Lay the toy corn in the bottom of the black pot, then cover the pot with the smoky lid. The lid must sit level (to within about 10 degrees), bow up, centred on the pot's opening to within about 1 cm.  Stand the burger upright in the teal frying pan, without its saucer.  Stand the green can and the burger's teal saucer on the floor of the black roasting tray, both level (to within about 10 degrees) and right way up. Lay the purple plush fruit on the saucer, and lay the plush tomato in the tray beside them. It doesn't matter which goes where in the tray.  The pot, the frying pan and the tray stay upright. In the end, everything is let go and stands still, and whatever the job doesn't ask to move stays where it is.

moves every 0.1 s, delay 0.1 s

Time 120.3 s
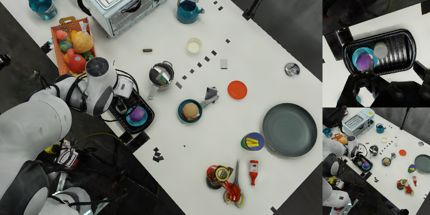C576 R452766327500600499448501586087e421623245

R471490526500477501500
R476492522500480501500
R472491525500479500500
R470491526500477500500
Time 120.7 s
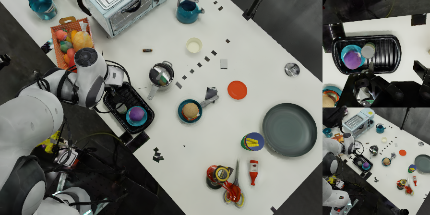C576 R445763333500600500433500575087e419623246

R475494522500480501500
R472494525500479501500
R471494528500477501500
R476497525500480501500
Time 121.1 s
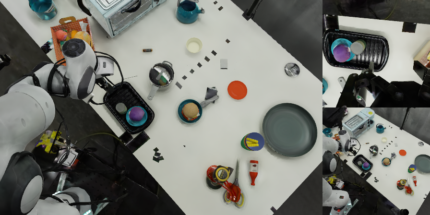C576 R437759339500600500422500562087e417623246

R472497528500479501500
R470497530500477501500
R475499526500480501500
R472498529499479501500
